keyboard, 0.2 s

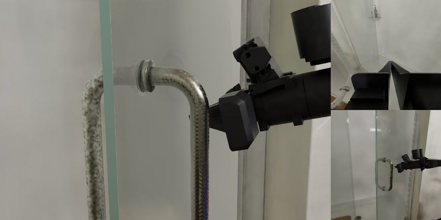R 45 134 544, -89 27 37, 38 -1 93, 0. Camera 422, 0 22 98, 100 0 0

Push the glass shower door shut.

> a14 w5 e1
